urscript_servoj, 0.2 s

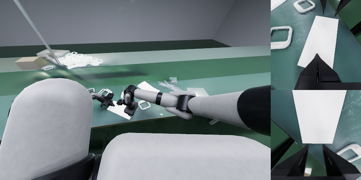R joints -35 -3 -68 -76 41 83 6, 394 90 28, 0 0 -100, 92 -40 0, 42. L joints -20 42 -25 -59 1 -33 -78, 469 246 14, -9 -70 -71, -99 15 -2, 0. Torso joints 680. Base. Camera 65 62 622, 70 0 -72, 2 -100 1
servoj([-0.6124, -0.0564, -1.1810, -1.3284, 0.7187, 1.4446, 0.1132]) # right
rq_move(137) # right
servoj([-0.3522, 0.7382, -0.4312, -1.0373, 0.0177, -0.5801, -1.3569]) # left
rq_move(255) # left
set_torso([0.680])
set_base([0.000, 0.000, 0.0000])

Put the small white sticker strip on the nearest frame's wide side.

servoj([-0.6122, -0.0739, -1.1810, -1.3022, 0.7089, 1.4377, 0.1119]) # right
rq_move(135) # right
servoj([-0.3548, 0.7415, -0.4374, -1.0385, 0.0191, -0.5691, -1.3615]) # left
rq_move(253) # left
set_base([0.000, 0.000, -0.0004])
